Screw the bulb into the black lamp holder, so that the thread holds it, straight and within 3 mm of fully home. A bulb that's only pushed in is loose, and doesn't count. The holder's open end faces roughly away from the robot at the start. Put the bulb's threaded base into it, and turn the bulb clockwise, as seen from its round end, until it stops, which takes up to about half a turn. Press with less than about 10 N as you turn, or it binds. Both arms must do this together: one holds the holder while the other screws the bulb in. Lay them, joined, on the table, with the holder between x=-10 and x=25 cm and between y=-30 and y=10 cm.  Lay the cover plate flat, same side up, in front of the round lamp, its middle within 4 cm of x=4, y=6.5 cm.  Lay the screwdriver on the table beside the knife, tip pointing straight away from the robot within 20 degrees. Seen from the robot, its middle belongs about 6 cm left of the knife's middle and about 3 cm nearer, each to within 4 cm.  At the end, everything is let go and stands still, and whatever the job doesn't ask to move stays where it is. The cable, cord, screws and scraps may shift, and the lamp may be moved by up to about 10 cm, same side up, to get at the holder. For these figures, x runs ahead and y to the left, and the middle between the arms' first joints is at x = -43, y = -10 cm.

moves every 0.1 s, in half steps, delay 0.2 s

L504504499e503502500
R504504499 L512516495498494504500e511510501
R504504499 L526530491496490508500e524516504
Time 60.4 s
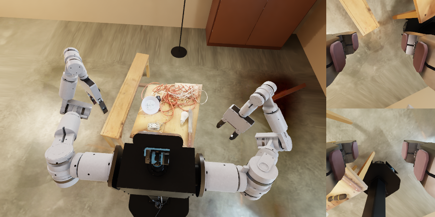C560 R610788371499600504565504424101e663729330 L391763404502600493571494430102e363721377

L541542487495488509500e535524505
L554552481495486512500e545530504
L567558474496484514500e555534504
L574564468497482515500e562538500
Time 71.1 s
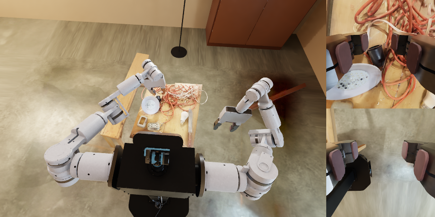C560 R607788377499600504599501488101e656732336 L491803463514597521599486496061e421713380

R495500504502474499500 L499500483e483510504
R498500504500478500500 L497500484e483508504
R500500503500488500500e484512508 L498500491500500500505
R498500501499488498500e479516509 L499500493
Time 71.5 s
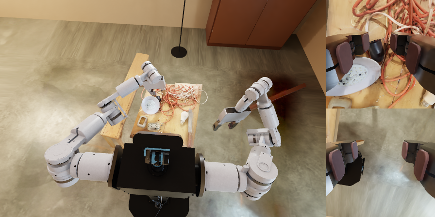C560 R606788379499600504599501512101e654734338 L491804459515597521599485496058e418716380

R493500504500484500500 L500500490
R497500503500484500500 L498502488
R498500501500484500500 L498500488
R500500503502488499500e485512507 L500500490500500500505
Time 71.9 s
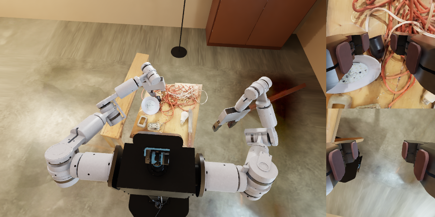C560 R606789379499600504597500523101e651735339 L491804457515597521599485496056e416718380

R500500503502490499500e481516508 L499500493
R496500501500488500500 L499500493
R498500501500488500500 L499502493
R498500501500490500500 L501502494
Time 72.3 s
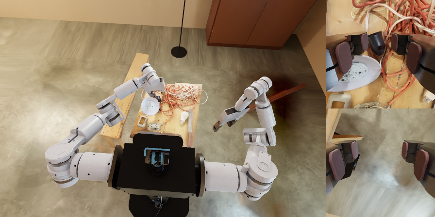C560 R606788380499600504595499532101e650737340 L491804455515597521599485496059e415720380

R498500501500492500500 L501500494500500500505
R498498501500492500500e485510507 L499500496
R500498500500492500500e482514507 L499500496
R496500501500492500500 L499500496
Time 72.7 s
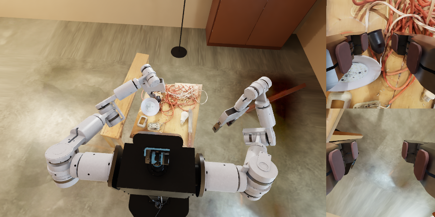C560 R606788380499600504592499539101e649737340 L491804454515597521599485496061e414721380

R498500501500486500500 L499500496
R498500501500480500500 L499500496500500500505
R500500503502480499500 L501500494
R500500503500484497500e489506506 L499500496
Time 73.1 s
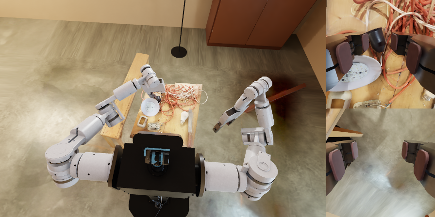C560 R605788380499600504588499548101e647738341 L491804453515597521599485496060e413722380

R500500503499476498500e489506506
R495500504500466500500
R497500503502464499500 L500500500500500500505
R500500503502462499500
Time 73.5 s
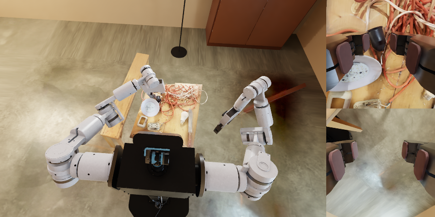C560 R605789380499600504577498564101e647738341 L491804452515597521599485496057e413722380

R501500502499468498500
R501500502499476498500e491504505
R498500501502482499500e487510506
R496498501500486500500 L500500500500500500505
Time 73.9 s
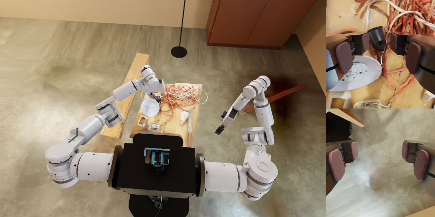C560 R605788381499600504558497581101e648737341 L491804452515597521599485496056e413722380

R500500500500492500500
hold
hold
hold
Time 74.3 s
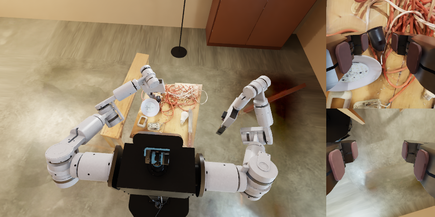C560 R605788381499600504551497586101e647738342 L491804452515597521599485496060e413722380

L500500500500500500505
hold
hold
hold
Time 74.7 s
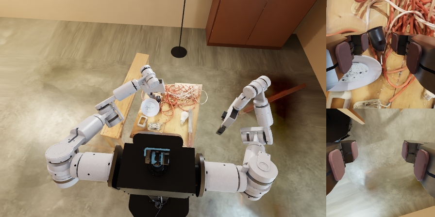C560 R605788381499600504551497586101e647738342 L491804452515597521599485496061e413722380

hold
L500500500500500500505
L500500500500500500505
hold
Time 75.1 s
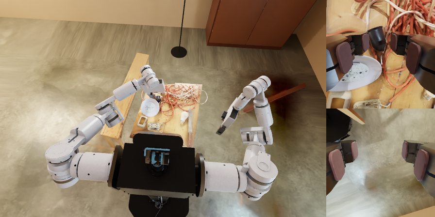C560 R605788381499600504551497586101e647738342 L491804452515597521599485496059e413722380

hold
hold
hold
hold
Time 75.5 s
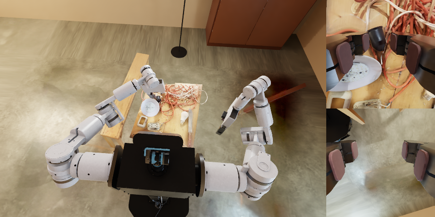C560 R605788381499600504551497586101e647738342 L491804452515597521599485496057e413722380

hold
hold
hold
L500500500500500500505
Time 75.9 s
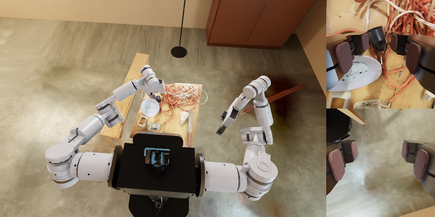C560 R605788381499600504551497586101e647738342 L491804452515597521599485496057e413722380

hold
hold
hold
hold
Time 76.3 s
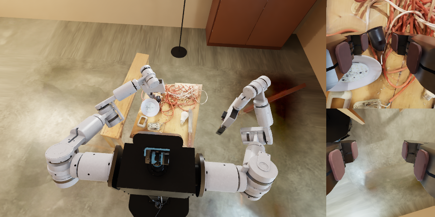C560 R605788381499600504551497586101e647738342 L491804452515597521599485496059e413722380

L500500500500500500505
hold
hold
hold
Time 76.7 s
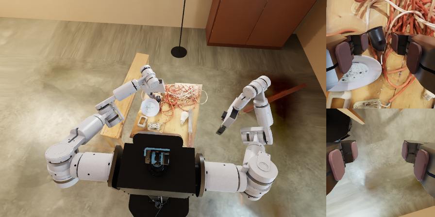C560 R605788381499600504551497586101e647738342 L491804452515597521599485496061e413722380

hold
hold
hold
hold
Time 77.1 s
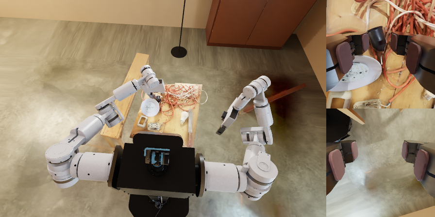C560 R605788381499600504551497586101e647738342 L491804452515597521599485496059e413722380

hold
hold
L500500500500500500505
hold
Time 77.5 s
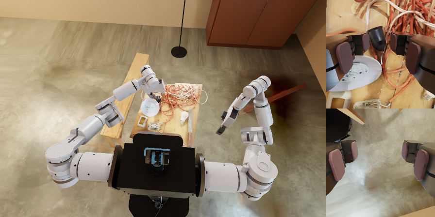C560 R605788381499600504551497586101e647738342 L491804452515597521599485496056e413722380

hold
hold
hold
hold
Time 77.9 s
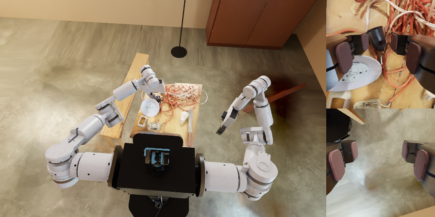C560 R605788381499600504551497586101e647738342 L491804452515597521599485496057e413722380

hold
hold
hold
L500504500498500501490
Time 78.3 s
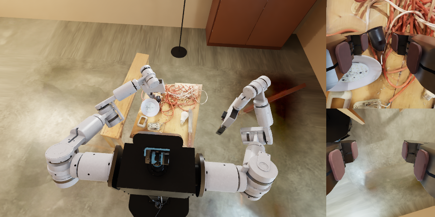C560 R605788381499600504551497586101e647738342 L491804452515597521599485496061e413722380

L500506500500500503492
L497510500501500504508
L497514500499500506500
L498516501499500506500
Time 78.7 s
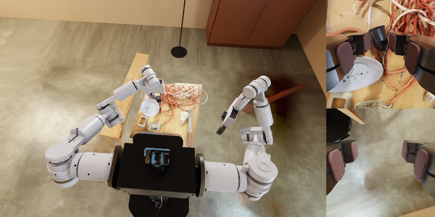C560 R605788381499600504551497586101e647738342 L490805452514597520599487496050e414722380

L498516501499500506500
L494512499499502506506
L490510500499502506505
L487506500e512506495
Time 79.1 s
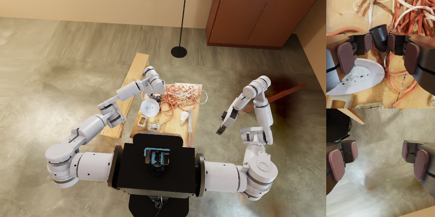C560 R605788381499600504551497586101e647738342 L489809452510598520600491496048e417721379

L486502501500500503500e506508495
L494502499
L494500499501500502505
L490500500500500503505
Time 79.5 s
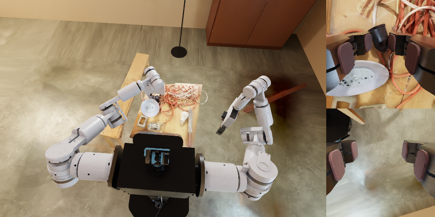C560 R605788381499600504551497586101e647738342 L487809453507598520600494496045e419721378

L493500501
L491500502501500502500
L491504502501500504500
L493504501
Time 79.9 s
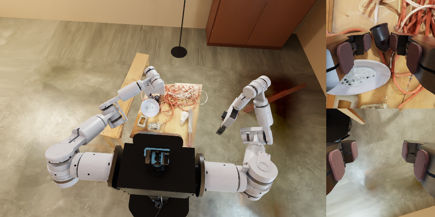C560 R605788381499600504551497586101e647738342 L486809453506598520600495496048e419721378

L496504501
L496506501500500503505
L496506501
L498506501500500503500
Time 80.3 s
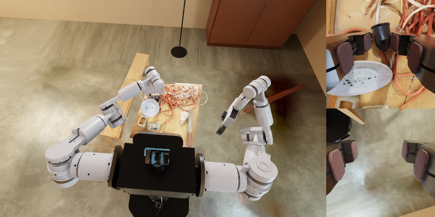C560 R605788381499600504551497586101e647738342 L485810453504598520600497496050e419721378

L498504501
L500504500
L498506501
L498502501501500502505
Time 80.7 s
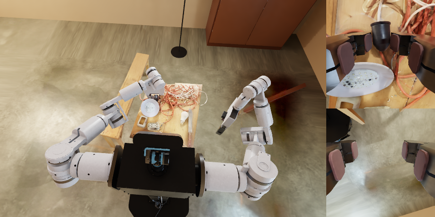C560 R605788381499600504551497586101e647738342 L484811453502598520600498496045e421720378

L499502498
L502504499
L500504500
L500504500
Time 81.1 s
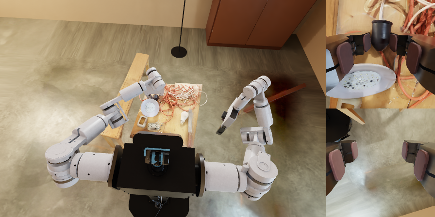C560 R605788381499600504551497586101e647738342 L484812454501598521600499496049e421720378

L500504500
L500504500
L500504500
L500506500
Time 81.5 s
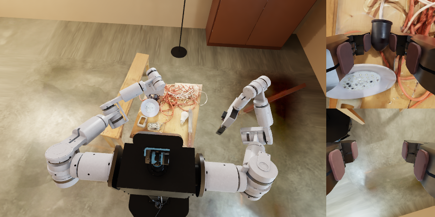C560 R605788381499600504551497586101e647738342 L484813454501598521600499496048e421721378

L500504500
L499504498
L500504500
L500504500
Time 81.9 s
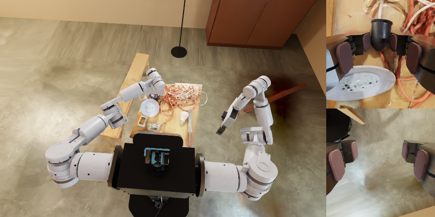C560 R605788381499600504551497586101e647738342 L484813454502598521600499496048e421721378

hold
hold
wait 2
L500500500500500500489
L498500501500500500489
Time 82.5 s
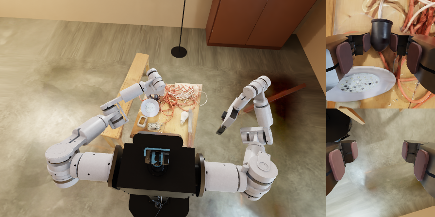C560 R605788381499600504551497586101e647738342 L484814454502598521600499496048e421721378

L500500500500500500506
L500500500500500500505
L500500500500500500506
L500500500500500500505
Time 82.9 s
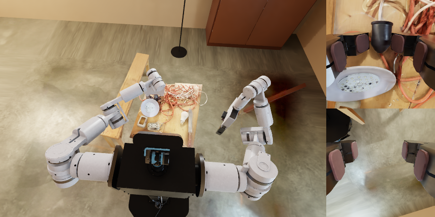C560 R605788381499600504551497586101e647738342 L484814454502598521600499496036e421721378

L500500500500500500508
L500500500500500500505
hold
L500500500500500500506
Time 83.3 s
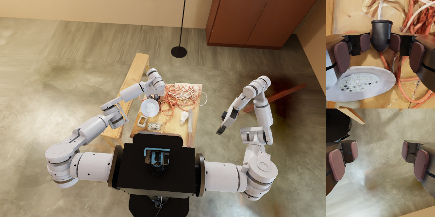C560 R605788381499600504551497586101e647738342 L484814454502598521600499496034e421721378

L500500500500500500507
hold
L500500500500500500505
hold
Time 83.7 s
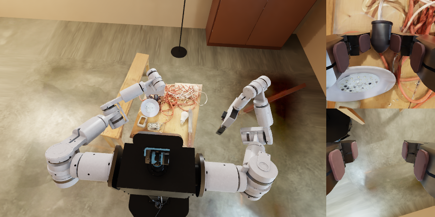C560 R605788381499600504551497586101e647738342 L484814454502598521600499496035e421721378

L500500500500500500505
hold
L500500500500500500505
L500500500500500500505
L500500500500500500506
L500500500500500500505
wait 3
L500492500
L500484500
L500452503
L501420504
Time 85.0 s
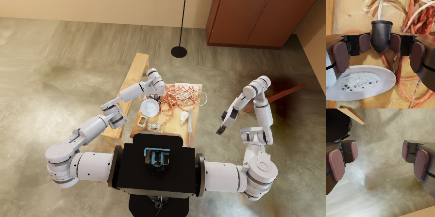C560 R605788381499600504551497586101e647738342 L484813453501598521600500496035e421720378

L515408509504512499500
L526406510512524498500
L541420503513528497500
L553432498510528497500
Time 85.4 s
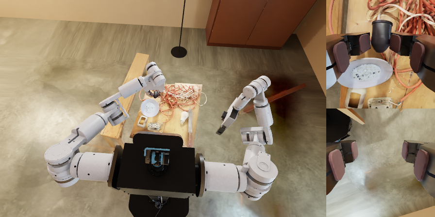C560 R605788381499600504551497586101e647738342 L485797454502597523599500490035e421713379

L532464497506514498500
L507490499e507506496
Le507508496
hold
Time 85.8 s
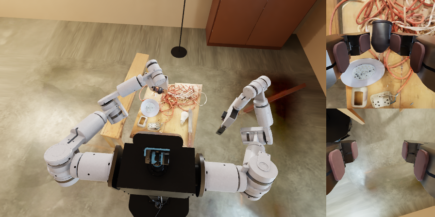C560 R605788381499600504551497586101e647738342 L493786454508596528597499475035e421711380

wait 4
R497500503e497500503
R488500510500492500500e491500508
R475502520501484502500e482502512
R462506529501478504500e473502517
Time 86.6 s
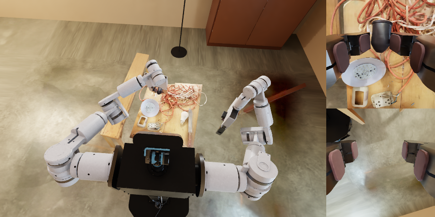C560 R604788381499600504550497587101e646738342 L492786454508596528597500476035e421712380

R452506537501472504500e465502524
R443506541501466502500e458500527
R433508545504460502500e450500531
R427510547504456502500e446502529
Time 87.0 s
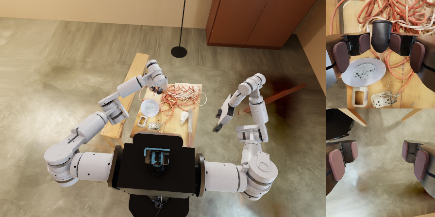C560 R596790388496600504532497595101e640738346 L492786454508596528597499476035e421712380

R423510548503454500500e440498531
R420510548503452500500e434498530
R417510544504450499500e433498526
R416512540504450499500e434496523
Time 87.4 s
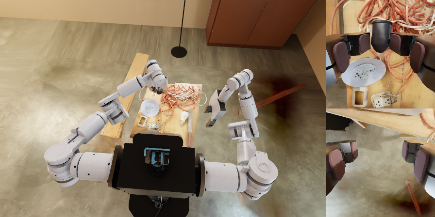C560 R581792399494600505498494600101e628738352 L492786454508596528597499476035e421712380

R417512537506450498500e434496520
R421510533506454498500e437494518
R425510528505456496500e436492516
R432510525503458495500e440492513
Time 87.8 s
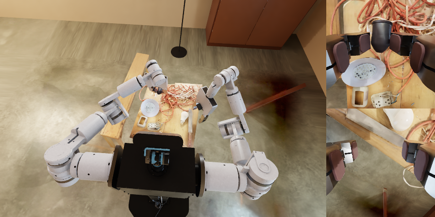C560 R564794408493599507461491592101e614737357 L492786454508596528597499476035e421712380

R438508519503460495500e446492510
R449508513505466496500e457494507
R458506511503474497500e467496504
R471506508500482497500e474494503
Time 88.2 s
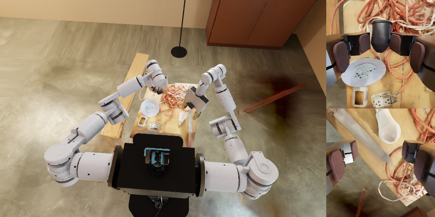C560 R550796413494599508434490574101e603735360 L492786454508596528597499476035e421712380

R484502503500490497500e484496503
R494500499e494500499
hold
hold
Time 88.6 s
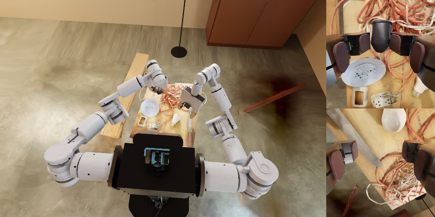C560 R545797415494599508426490566101e598734361 L492786454508596528597499476035e421712380

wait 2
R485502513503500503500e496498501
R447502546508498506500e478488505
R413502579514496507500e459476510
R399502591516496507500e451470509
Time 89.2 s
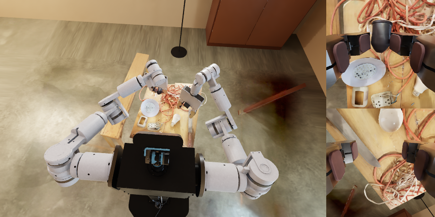C560 R541798418493599510426488566101e596734361 L492786454508596528597499476035e421712380

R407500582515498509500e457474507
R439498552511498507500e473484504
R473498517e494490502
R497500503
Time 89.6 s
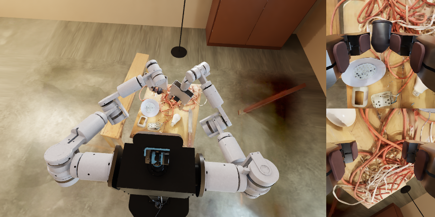C560 R523798435487597521425477562101e587729362 L492786454508596528597499476035e421712380

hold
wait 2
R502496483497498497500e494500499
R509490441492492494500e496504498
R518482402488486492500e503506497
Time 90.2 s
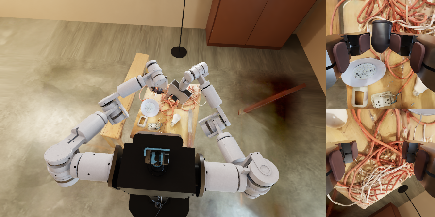C560 R521798436487597522425476561101e586729362 L492786454508596528597499476035e421712380

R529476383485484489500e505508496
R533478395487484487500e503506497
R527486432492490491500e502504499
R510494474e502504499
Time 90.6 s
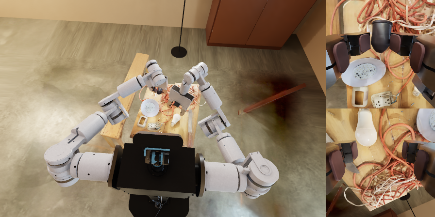C560 R525793415492599512417487555101e585730362 L492786454508596528597499476035e421712380

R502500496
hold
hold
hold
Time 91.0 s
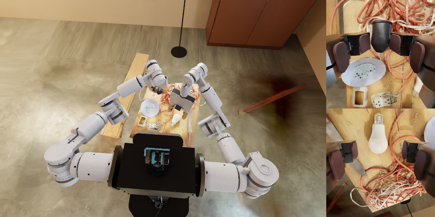C560 R527792408494599509415491552101e585730362 L492786454508596528597499476035e421712380

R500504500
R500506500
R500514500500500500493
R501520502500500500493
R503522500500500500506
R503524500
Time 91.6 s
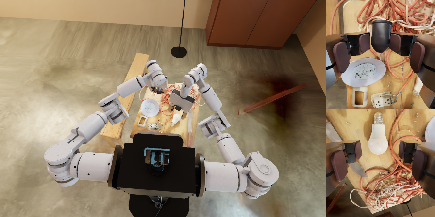C560 R527794409494599509415491552093e586731361 L492786454508596528597499476035e421712380

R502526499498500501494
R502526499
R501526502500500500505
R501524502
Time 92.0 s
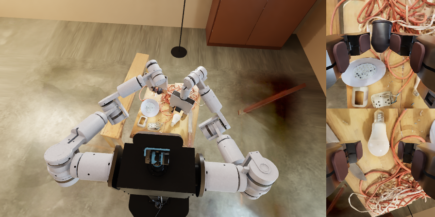C560 R527799409494599509415490552088e587735360 L492786454508596528597499476035e421712380

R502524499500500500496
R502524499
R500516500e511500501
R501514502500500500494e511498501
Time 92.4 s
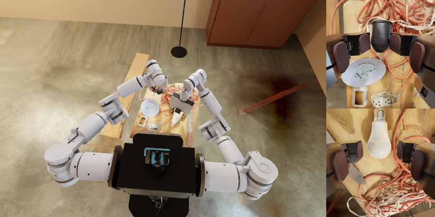C560 R528804409494599509415490552083e588738359 L492786454508596528597499476035e421712380

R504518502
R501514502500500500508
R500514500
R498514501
